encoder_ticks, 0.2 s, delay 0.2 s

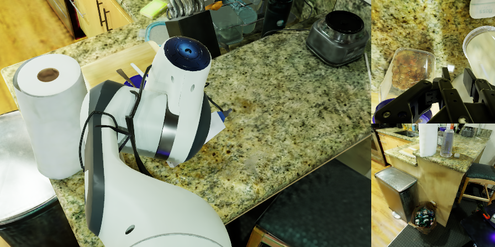R joints 0 8 -1 -104 15 125 -47, 665 44 174, 27 23 -94, -63 77 1, 25. Camera 173 2 839, 62 -5 -78, -5 -100 2
2053,2135,2041,870,2224,3476,1510,25

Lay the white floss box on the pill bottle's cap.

2054,2055,2054,719,2209,3518,1464,24
